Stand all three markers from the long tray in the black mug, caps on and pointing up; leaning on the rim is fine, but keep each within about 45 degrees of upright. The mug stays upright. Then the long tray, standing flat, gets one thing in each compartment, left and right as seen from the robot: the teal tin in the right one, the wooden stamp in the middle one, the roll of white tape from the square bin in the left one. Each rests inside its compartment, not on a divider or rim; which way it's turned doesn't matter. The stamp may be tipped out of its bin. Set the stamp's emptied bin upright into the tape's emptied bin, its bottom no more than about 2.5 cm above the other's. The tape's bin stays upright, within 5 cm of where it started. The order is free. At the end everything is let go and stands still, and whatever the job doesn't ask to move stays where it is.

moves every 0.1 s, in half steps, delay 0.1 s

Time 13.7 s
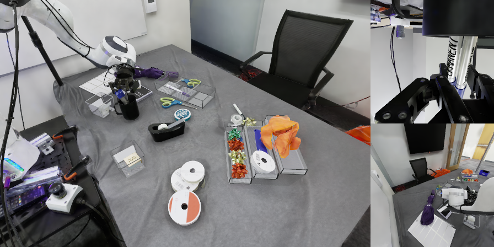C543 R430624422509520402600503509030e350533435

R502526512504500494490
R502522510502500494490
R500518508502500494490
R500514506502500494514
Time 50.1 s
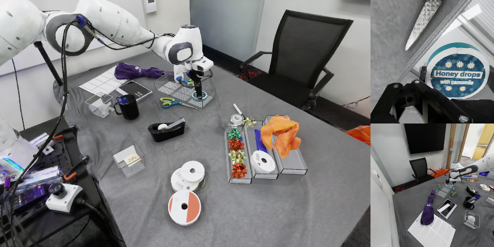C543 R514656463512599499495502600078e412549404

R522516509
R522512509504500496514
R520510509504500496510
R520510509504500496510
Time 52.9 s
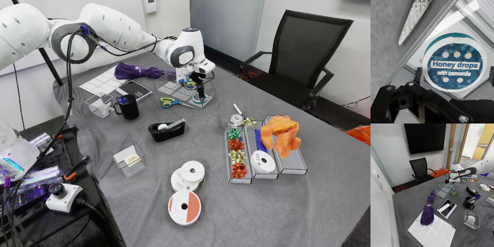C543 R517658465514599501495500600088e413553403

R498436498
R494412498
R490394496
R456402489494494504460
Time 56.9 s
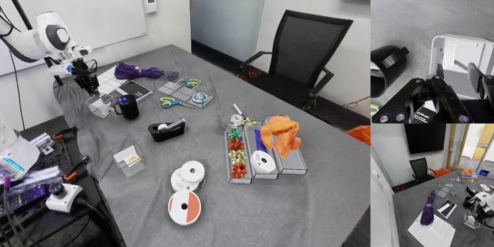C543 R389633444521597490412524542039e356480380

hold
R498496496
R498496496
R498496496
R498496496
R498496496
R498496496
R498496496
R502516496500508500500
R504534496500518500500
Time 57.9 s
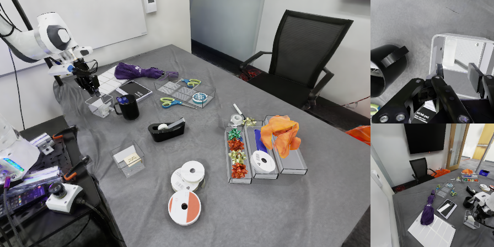C543 R390633445521597490412524542039e356480381

R508552494500516500500
R510562496500510500500
R510564502
R508560508
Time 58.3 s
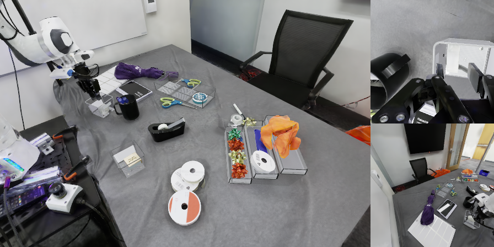C543 R391638442522597488415525547039e358481385

R506552510
R504544514
R504538514
R502534514
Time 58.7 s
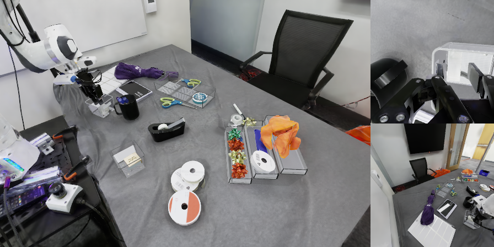C543 R391644442522597487416525548039e361484390

R502534514
R502534512
R502528512
R502524512
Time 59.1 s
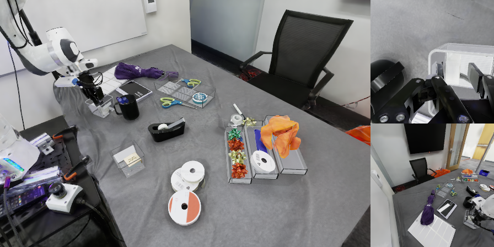C543 R391647442522597487416525548039e362486393

R502518512
R502514512
R502512512
R502512510
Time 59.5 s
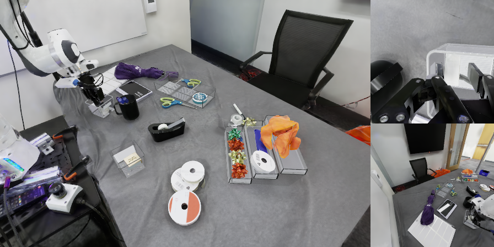C543 R391648442522597487416525548039e362487394

R502512508
R500510506
R500506504
hold
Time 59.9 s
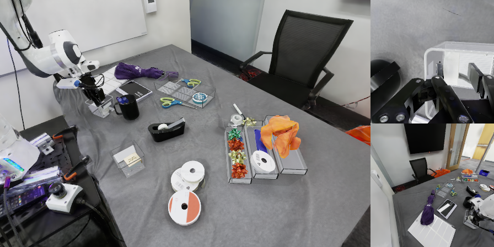C543 R392649443521597488416524548039e363487396

hold
hold
hold
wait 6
R500496498500500500460
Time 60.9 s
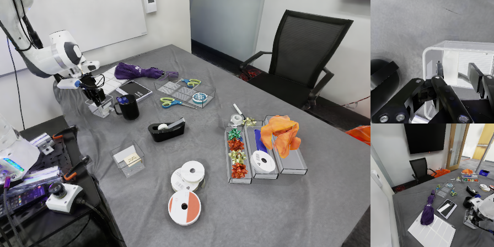C543 R392649444521597488416524548039e363488396

R500496498500500500460
R500496498500500500463
R500496498500500500473
R500496498500500500480
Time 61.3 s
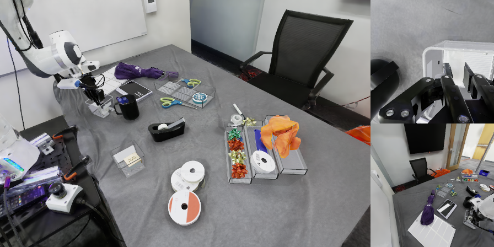C543 R392649444521597488416524548020e363488396

R500498498500500500480
R500498498500500500480
hold
hold
hold
hold
R498498496
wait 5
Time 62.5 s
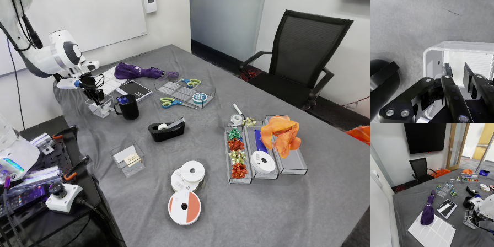C543 R392649443521597488416524548019e363487396

hold
R498492502
R498484502
R492458506
R484434506
R476404509
R470382509
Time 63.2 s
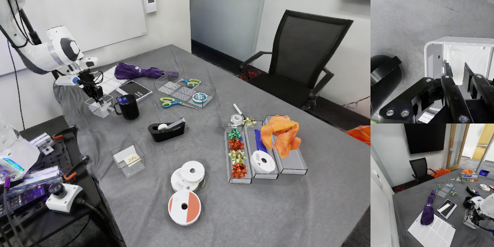C543 R391644445522597489416524549019e360485391

R476376509
R482378512
R523414527500504506490
R559452544500506508490
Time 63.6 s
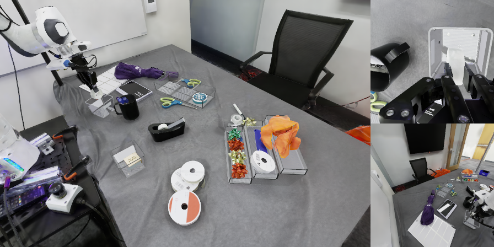C543 R390627448522597489417525549019e355479379

R596488563500508510490
R624512577500510510490
R638528588498512512490
R640538596498512512490
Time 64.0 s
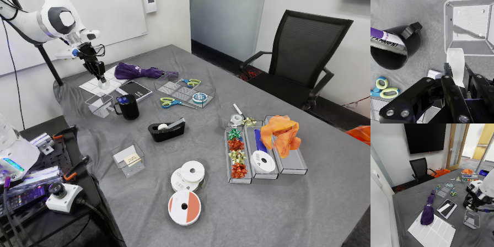C543 R402620454520598492418521554019e356479378

R639544602498510512490
R637544606498510512490
R637544606498510512490
R639544606500510512490e595590601
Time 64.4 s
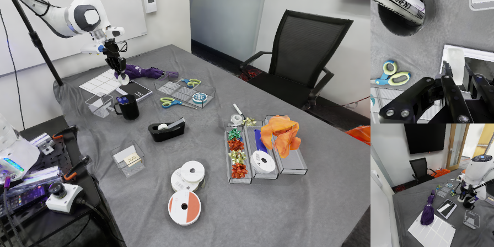C543 R423621466516598492422518559019e365485390

R639544606500510512490e600600595
R637546608502510514490
R631548609504510516490
R627548611504510516490
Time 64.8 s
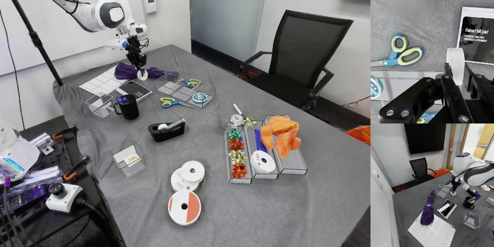C543 R445622476514599492425516564019e376495400

R615548607504508516490
R605548603504506514490
R584548590504504514490
R568548580506504514490
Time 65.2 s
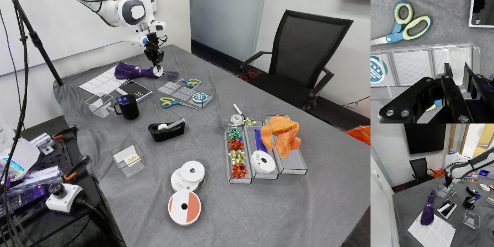C543 R463624487511599492428513568019e386508408

R546544565506502512490
R531540555504502512490
R513536542504500512490
R501532534504498510490
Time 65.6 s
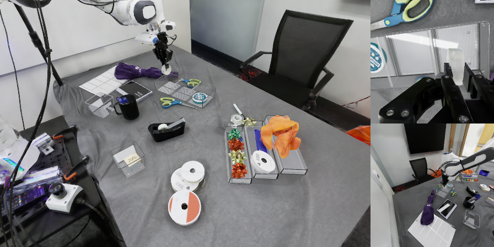C543 R471626493510599493430512570019e391518412

R495530528504498510490
R491530522504498510490
R489528520504498510490
R487530520504498510490
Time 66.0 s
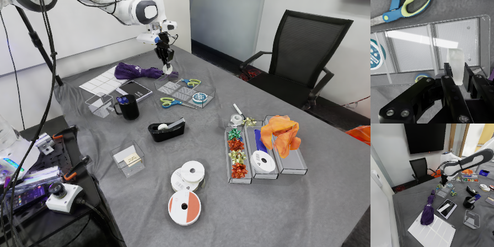C543 R472626494509599493430511570019e393521413

R494526518504498508490
R498518514502498506490
R502506508
R502498504
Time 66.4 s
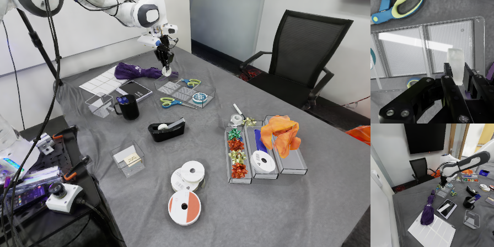C543 R471630496505600494429508570019e394524414

R502494502
R498494500
R498496498
R496500496
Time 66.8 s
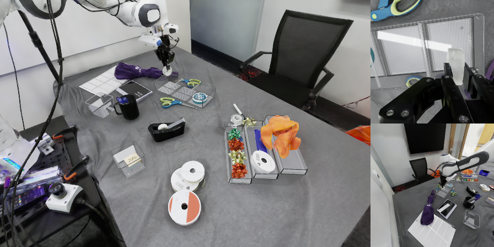C543 R471630497505600495429507570019e394525414

R498500496
R498500496
R498500496
R498500496
R498500496
R498530498
R498554498
R500570500
R502562504
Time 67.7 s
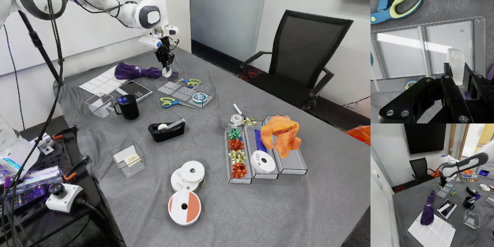C543 R470633496504600493428507569019e395526415

R508556510
R510546512504502496490
R512538514504502494490
R514534516504502494490
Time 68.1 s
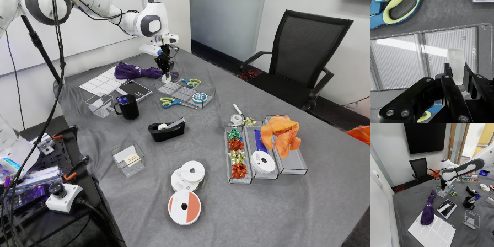C543 R469641495503600492428507569019e396530416

R514530516504502494490
R516526516504502494490
R516524518504502494490
R516524518504502494490
